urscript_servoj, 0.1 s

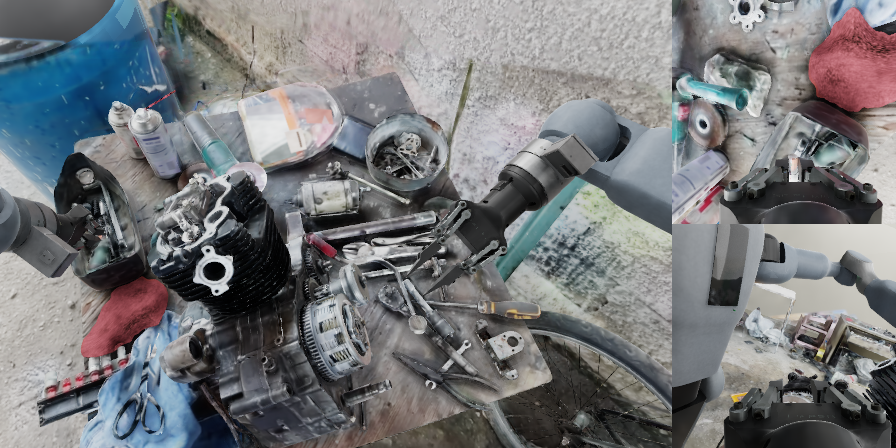R joints -142 -29 105 94 77 29 -82, 333 -79 332, -45 86 -24, 79 51 33, 30. L joints 123 28 -79 -80 9 -27 44, 604 411 145, 40 -11 -91, -58 74 -35, 11. Camera 124 76 901, 48 -10 -87, -20 -98 0
servoj([-2.4805, -0.4986, 1.8255, 1.6446, 1.3384, 0.5084, -1.4393]) # right
rq_move(182) # right
servoj([2.1521, 0.4894, -1.3841, -1.4049, 0.1633, -0.4754, 0.7659]) # left
rq_move(227) # left

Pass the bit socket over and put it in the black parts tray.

rq_move(180) # right
servoj([2.2277, 0.5829, -1.3720, -1.3158, 0.2134, -0.4512, 0.7165]) # left
rq_move(255) # left
